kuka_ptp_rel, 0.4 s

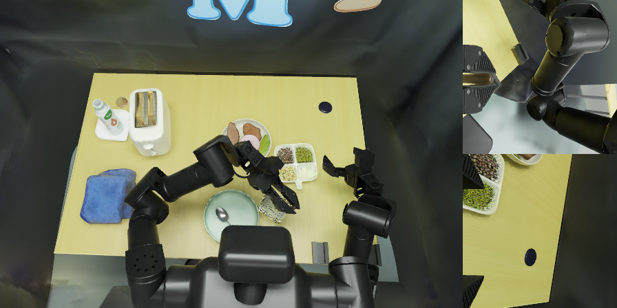R joints 5 -14 -20 -140 12 73 49, 481 -329 132, 78 24 -58, 29 -96 1, 108. L joints -52 21 -53 -116 23 45 -77, 242 -140 240, -52 -68 -52, -80 61 0, 14. Camera 14 31 1256, 37 2 -93, 3 -100 -1

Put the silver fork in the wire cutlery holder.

L: PTP_REL {A1 2.88, A2 1.64, A3 -1.98, A4 2.54, A5 -2.31, A6 -5.91, A7 0.11}
L: GRIP(0.0)
